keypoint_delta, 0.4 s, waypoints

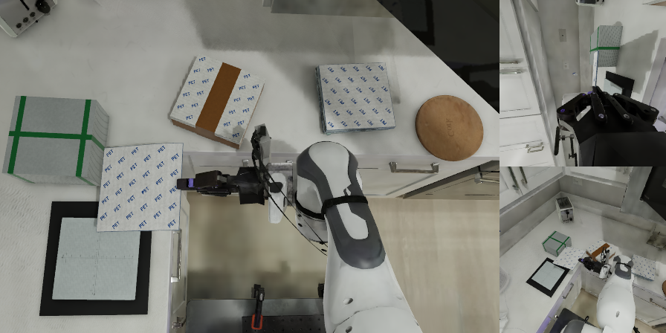R -82 803 155, -99 12 2, 12 99 -3, 2. Camera 990, 6 97 23, 100 -6 0

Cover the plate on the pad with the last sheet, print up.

R424524394500499499498490500
